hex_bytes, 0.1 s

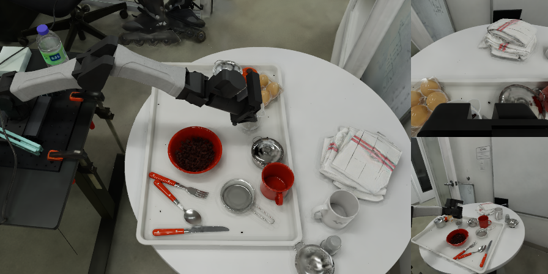R 145 937 632, 83 55 9, 4 10 -99, 5. Camera 1030, 0 85 52, 100 0 0

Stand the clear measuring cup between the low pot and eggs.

7D880380E7FE7F7802FFF
